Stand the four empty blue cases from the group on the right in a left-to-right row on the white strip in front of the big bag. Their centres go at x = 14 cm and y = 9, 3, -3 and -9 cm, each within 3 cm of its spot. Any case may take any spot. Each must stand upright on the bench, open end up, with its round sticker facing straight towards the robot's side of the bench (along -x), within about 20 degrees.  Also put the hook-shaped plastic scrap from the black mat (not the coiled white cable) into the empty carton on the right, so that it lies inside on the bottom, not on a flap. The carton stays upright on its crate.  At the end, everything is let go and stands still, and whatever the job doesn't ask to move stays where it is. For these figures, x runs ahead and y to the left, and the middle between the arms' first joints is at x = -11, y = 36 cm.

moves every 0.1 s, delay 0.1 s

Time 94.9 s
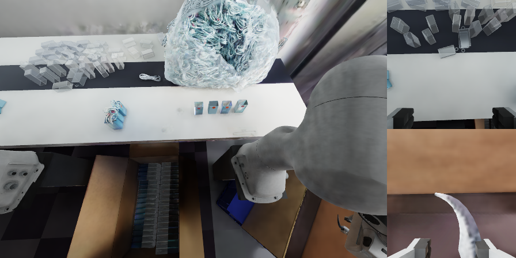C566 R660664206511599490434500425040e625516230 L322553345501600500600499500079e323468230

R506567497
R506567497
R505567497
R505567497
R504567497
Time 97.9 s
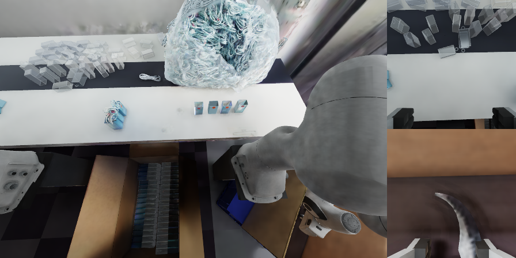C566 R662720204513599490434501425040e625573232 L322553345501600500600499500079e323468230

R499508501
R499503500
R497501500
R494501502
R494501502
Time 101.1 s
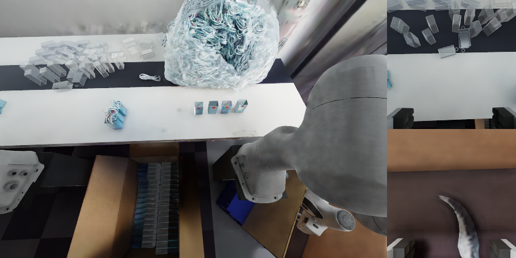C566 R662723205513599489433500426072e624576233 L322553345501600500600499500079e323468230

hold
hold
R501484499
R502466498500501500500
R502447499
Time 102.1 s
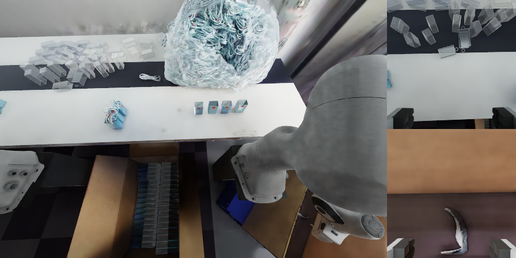C566 R665701203514598486434499425072e629554230 L322553345501600500600499500079e323468230

R490424504502501502500
R491425504502502502500
R491426504502502502500
R492426504502502502500
R492426504503502502500
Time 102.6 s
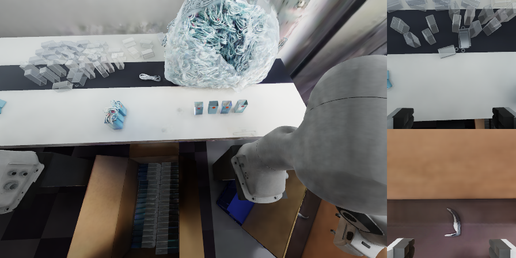C566 R664675203514598486434499425072e628528229 L322553345501600500600499500079e323468230

R493426504503502502500
R494426504502502502500
R494426504502502502500
R494427504502502502500
R494427505502502502500
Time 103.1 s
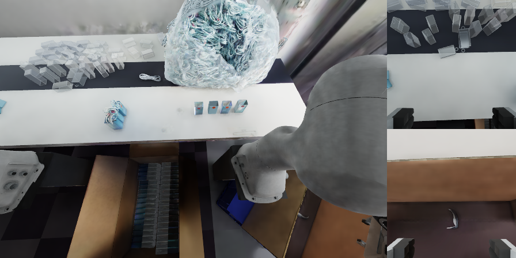C566 R664649203514598487434500425072e622504235 L322553345501600500600499500079e323468230

R495447504502502502500
R495467505502503502500
R496486504502503501500
R497497503501503501500
R498502501501504501500
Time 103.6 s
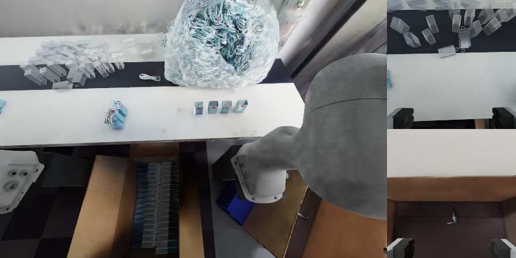C566 R663633204514598488435499424072e615490243 L322553345501600500600499500079e323468230

R501501500501504501500
R502501500
R503500500
R505500499
R505500498
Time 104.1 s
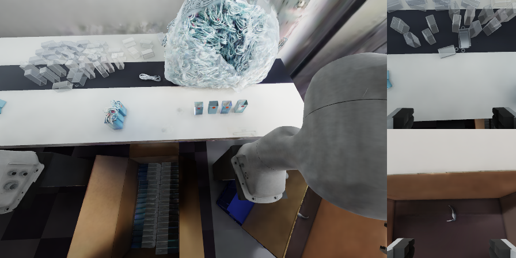C566 R662633205512599488433499426072e616490245 L322553345501600500600499500079e323468230

R504500497
R503500498
hold
hold
hold
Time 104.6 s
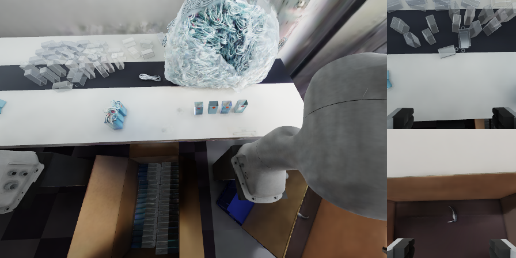C566 R663633204512599488433499426072e616490245 L322553345501600500600499500079e323468230

hold
hold
hold
hold
hold
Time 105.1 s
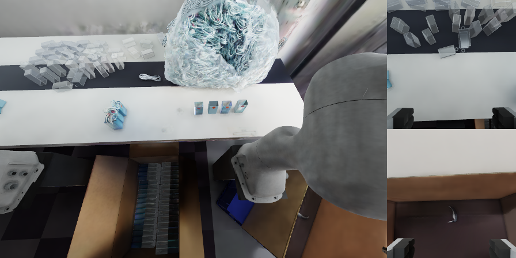C566 R663633204512599488433500426072e616490245 L322553345501600500600499500079e323468230

hold
hold
hold
hold
hold
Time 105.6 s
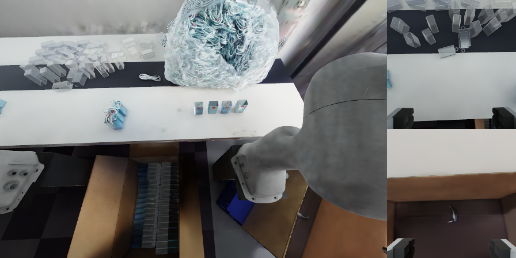C566 R663633204512599488433500426072e616490245 L322553345501600500600499500079e323468230

done
